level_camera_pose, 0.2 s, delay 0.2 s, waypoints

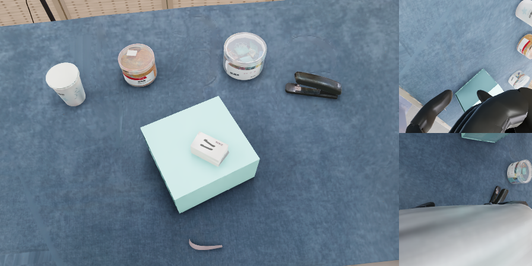R 338 431 229, -48 82 32, -29 -49 82, 89, tips -16 73 139, -23 147 146, -31 82 98, -43 82 79, -60 84 69. L -351 449 161, 48 79 37, 10 -47 87, 30, tips 0 87 124, 15 113 152, 20 80 97, 33 81 78, 48 86 68. Camera 633, -2 87 49, 100 2 0
R585608307452582532471451582089t500500500i500500500m500500500r500500500l500500500 L412612290548579537510453587030t500500500i500500500m500500500r500500500l500500500

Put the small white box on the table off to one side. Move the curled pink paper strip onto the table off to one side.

R574607309460589521453460579088 L424615289542587525535459584028
